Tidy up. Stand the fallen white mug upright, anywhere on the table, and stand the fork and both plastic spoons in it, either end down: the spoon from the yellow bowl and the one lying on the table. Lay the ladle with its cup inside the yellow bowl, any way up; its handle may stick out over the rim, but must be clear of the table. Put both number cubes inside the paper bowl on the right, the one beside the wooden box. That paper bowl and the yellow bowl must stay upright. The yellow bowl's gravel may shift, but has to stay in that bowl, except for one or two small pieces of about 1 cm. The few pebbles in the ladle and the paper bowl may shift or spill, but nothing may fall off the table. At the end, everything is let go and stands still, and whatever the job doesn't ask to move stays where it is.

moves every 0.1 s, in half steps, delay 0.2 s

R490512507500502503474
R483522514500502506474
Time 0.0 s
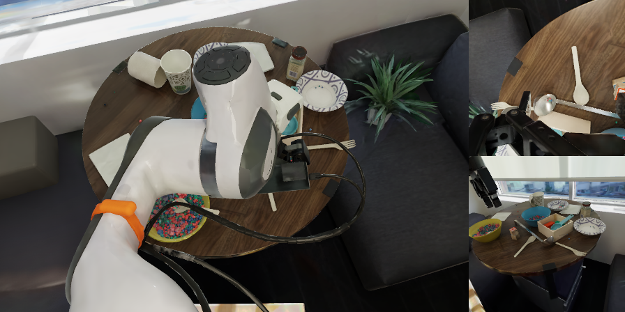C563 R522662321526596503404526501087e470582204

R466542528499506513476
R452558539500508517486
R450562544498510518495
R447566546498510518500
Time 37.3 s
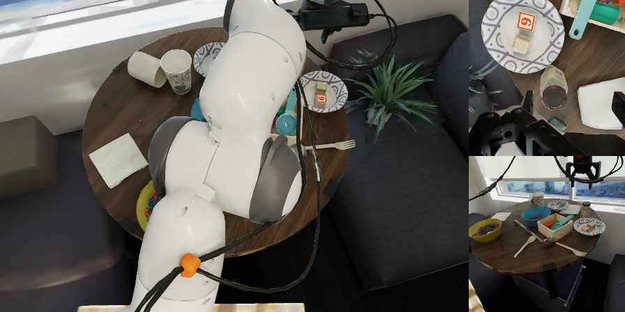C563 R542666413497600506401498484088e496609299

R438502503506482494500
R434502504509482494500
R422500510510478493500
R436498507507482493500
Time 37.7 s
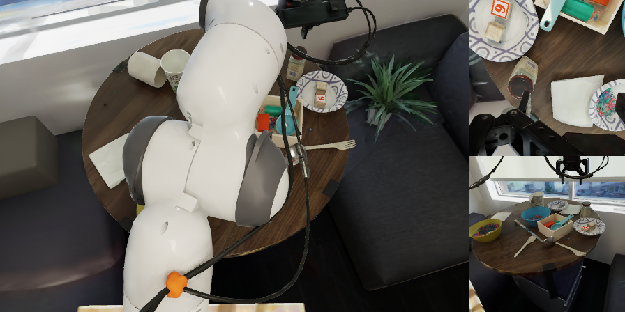C563 R530666414496600507403498475088e491603295

R431496507507482493500
R428494510510482493500
R419496512511480494500
R436496510510482493500
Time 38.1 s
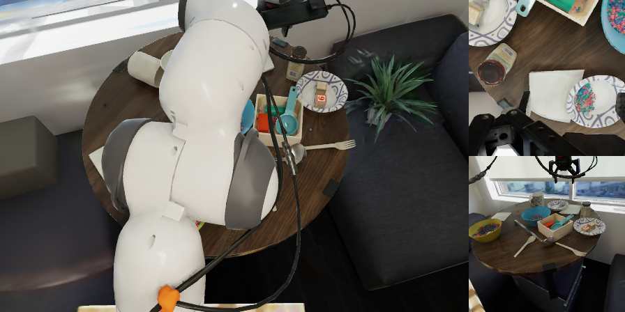C563 R518666415495599509406499466088e487599293

R433496510510482493500
R432496511510480493500
R421496514511478492500
R436496512510482493500
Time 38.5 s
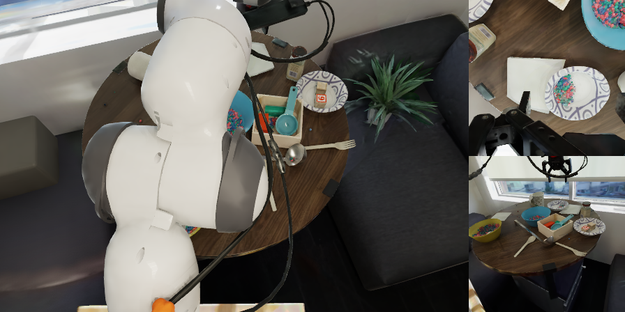C563 R506666416494599511409500458088e483596290

R432498514510482493500
R429500514511482494500
R421500517513480493500
R436500515511482492500
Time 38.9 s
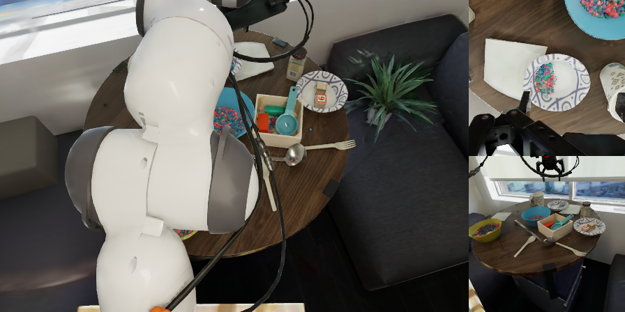C563 R494666417493599513413501450088e480594288

R432500514511482492500
R428500515513480493500
R419500518513478493500
R436500515511482494500
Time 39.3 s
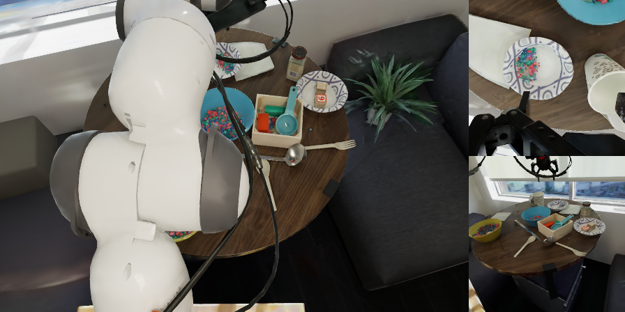C563 R482667418493599515418503443088e477593287

R432500517511482494500
R428498518511480494500
R418500519513478493500
R433498518511482494500
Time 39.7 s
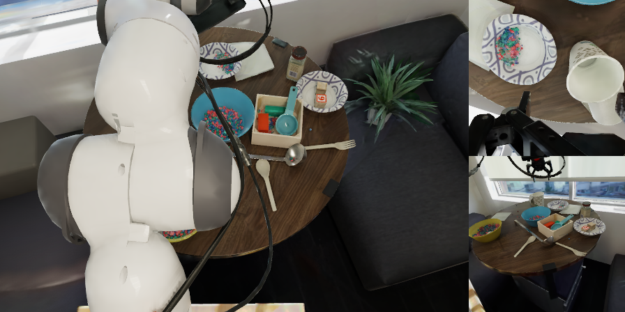C563 R471668419491598517424504436088e475592287

R431504521511482494500
R429510522514480494500
R421516525514478494500
R421534525514476494500
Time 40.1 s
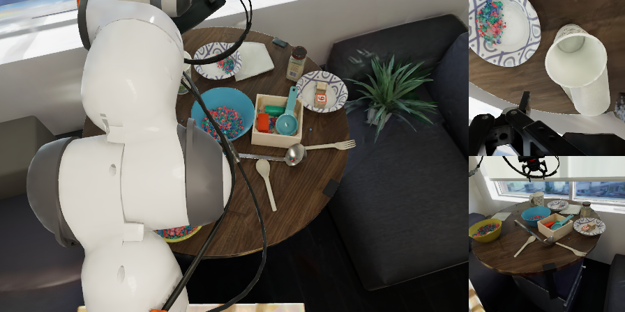C563 R459669419490598519430506429088e472592287

R424550525514476494500
R431564529516476496500
R439574529514476497500
R448572529514478497500
